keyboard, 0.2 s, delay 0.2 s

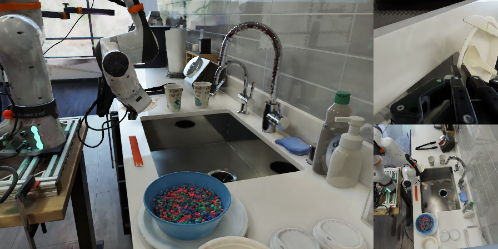R -196 341 993, -2 66 75, -2 -75 66, 8. Camera 403, 0 37 93, 100 0 0

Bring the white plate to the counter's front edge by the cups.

> a4 f3 w34 q1 x8
